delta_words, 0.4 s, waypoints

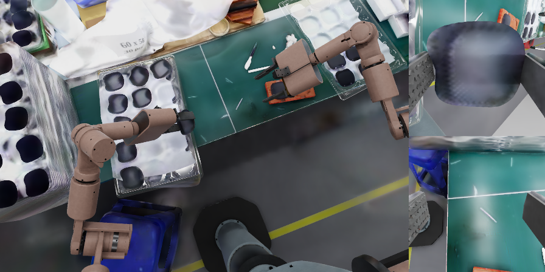R 201 904 362, -69 69 -22, -27 3 96, 81. L -69 869 234, 67 68 29, 62 -73 28, 73. Camera 1099, 0 98 21, 100 0 0

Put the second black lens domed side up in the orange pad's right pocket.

R left 72 up 62 near 45 tipnear 7 ccw 2 tipleft 24 open 1 L right 76 up 57 away 35 tipaway 10 cw 2 tipright 23 close 3
